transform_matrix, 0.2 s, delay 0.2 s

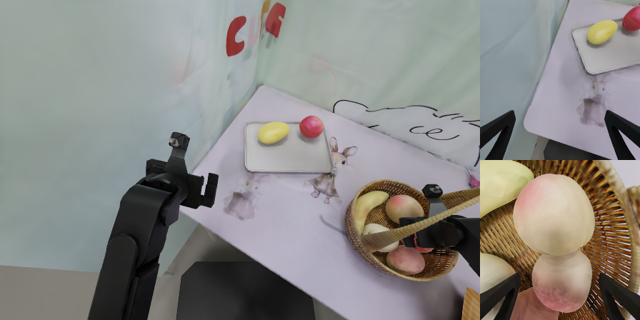R 333 -440 76, 22 -20 -96, -3 -98 19, 86. L 433 133 210, 69 -18 -71, -25 -97 0, 99. Base. Camera 218 24 648, 50 0 -87, 0 -100 0
right matrix: 0.975 -0.033 0.220 0.333 0.011 -0.981 -0.195 -0.440 0.222 0.193 -0.956 0.076; gripper: 0.086
left matrix: 0.682 -0.253 0.686 0.433 -0.182 -0.967 -0.177 0.133 0.708 -0.004 -0.706 0.210; gripper: 0.099
base: 0.000 0.000 0.000

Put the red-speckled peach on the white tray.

right matrix: 0.980 -0.070 0.187 0.334 -0.030 -0.978 -0.206 -0.444 0.197 0.196 -0.961 0.058
left matrix: 0.682 -0.253 0.686 0.433 -0.182 -0.967 -0.176 0.133 0.708 -0.004 -0.706 0.209
